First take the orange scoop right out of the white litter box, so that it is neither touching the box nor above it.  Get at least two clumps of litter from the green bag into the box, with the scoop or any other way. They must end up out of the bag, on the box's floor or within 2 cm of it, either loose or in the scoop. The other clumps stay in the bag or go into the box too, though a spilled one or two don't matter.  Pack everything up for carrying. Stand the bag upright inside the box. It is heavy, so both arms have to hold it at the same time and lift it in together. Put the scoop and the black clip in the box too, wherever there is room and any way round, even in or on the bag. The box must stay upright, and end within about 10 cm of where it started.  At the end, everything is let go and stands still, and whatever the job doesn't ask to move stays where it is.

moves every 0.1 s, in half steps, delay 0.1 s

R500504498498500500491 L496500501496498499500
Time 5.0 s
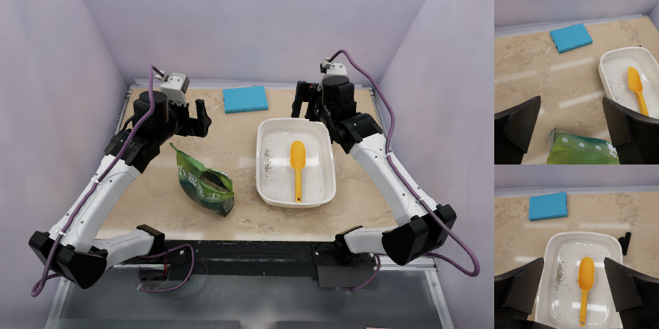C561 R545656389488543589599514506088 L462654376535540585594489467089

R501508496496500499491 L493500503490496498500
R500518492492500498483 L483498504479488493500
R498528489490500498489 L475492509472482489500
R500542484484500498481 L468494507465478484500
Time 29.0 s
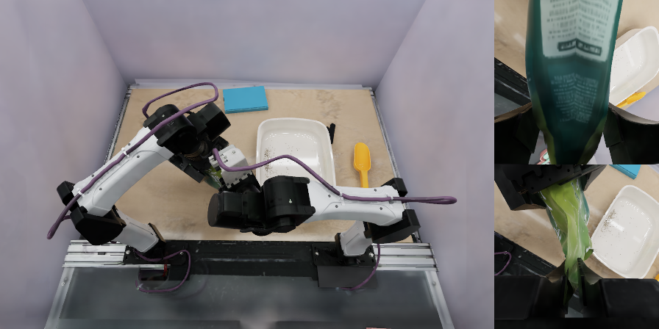C561 R495654320467557576586484549010 L476665344500592539561469573074

R526500574527524498491 L529450614548518515490
R529500577529526501491 L536446619550522516490
R531502577528530503491 L543444621551524518490
R529504568526526502491 L538450608547522517490
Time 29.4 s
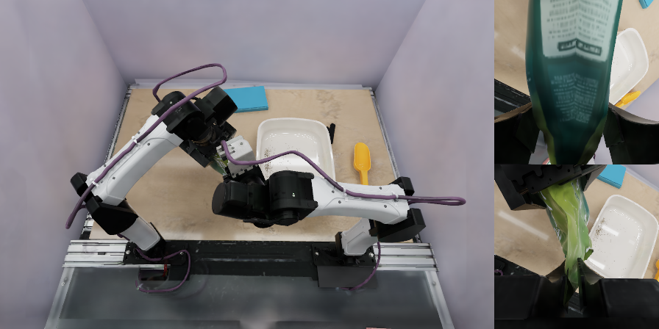C561 R497653327471550582589483542010 L480662353500589546567466566074

R533504569526528502491 L548448610550524516490
R532504573528530504491 L550446612552526516490
R526504564524528504491 L539448597547522517490
R534506564525530506491 L555450599549526518490
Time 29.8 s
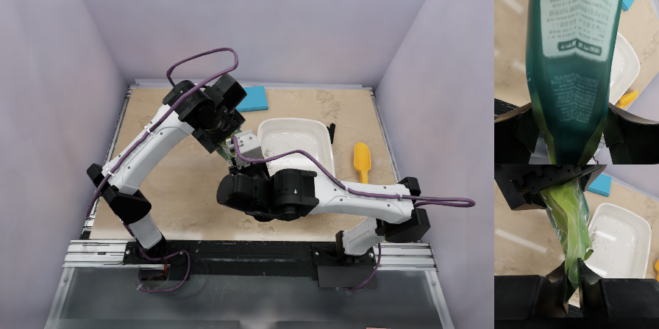C561 R500653336477540589594485531010 L485658364500584554575464555074

R541510561525534508491 L563450597549530518490
R548516565526538512491 L578454598552534523490
R557518565528540513491 L592454600554538523490
R558526561525540514491 L593464592552538523490
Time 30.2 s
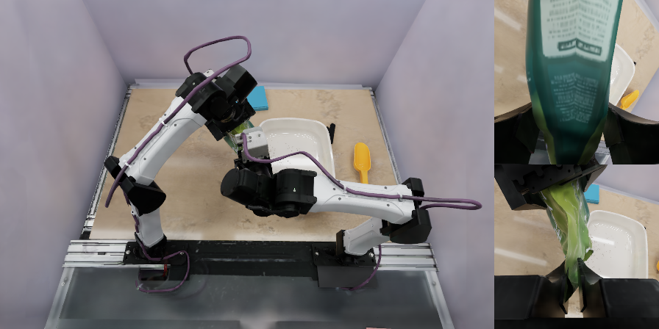C561 R503655343485531594598489519010 L492657372502580560583465543074

R553530554521538515491 L586472582548534522490
R545528545517534514491 L574476569544530521490
R533518533512526511491 L553470554539522517490
R532514528512524511491 L548470548537520517490
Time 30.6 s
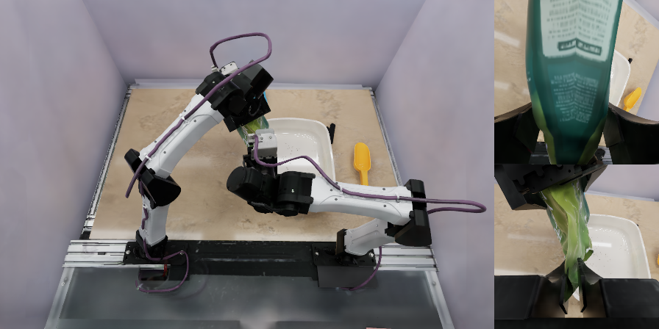C561 R509660349496523597600494505010 L501659380506576565590468529074

R533512526510522509491 L549470544538518515490
R533516526510522511491 L549472544538518515490
R533514524508520508491 L550474542536518513490
R534512522508520508491 L548472542537518511490
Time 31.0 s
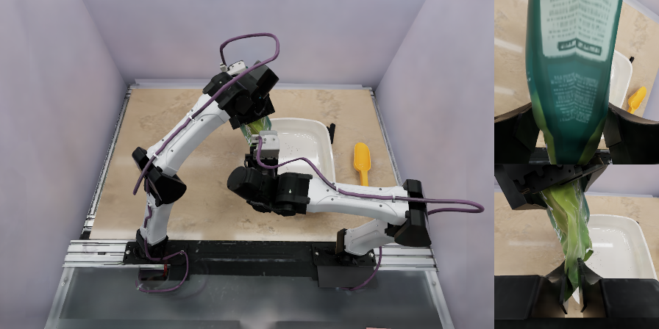C561 R510663351500521598600498500010 L504661382506574567593472524074

R532508520509518506491 L546468540535516510490
R534506520509518506491 L547466538535516510490
R534508520509518506491 L547468538535516510490
R533508518507518506491 L545468537535516510490
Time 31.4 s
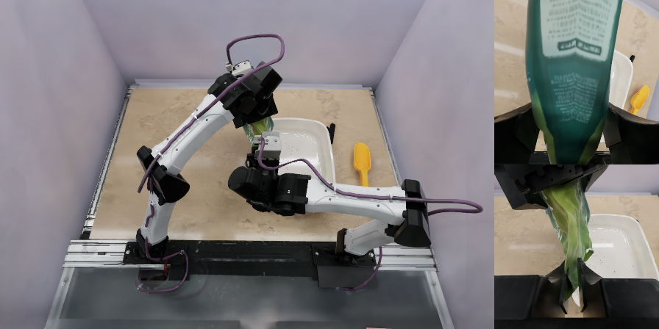C561 R511664352503520598600500497011 L506662384507574567594473520074

R531504518507516506491 L540466532535514508490
R529500515507514504491 L536462531533512508490
R528500513507514504491 L534462531533512508490
R526498512505512503491 L532462530534510506490
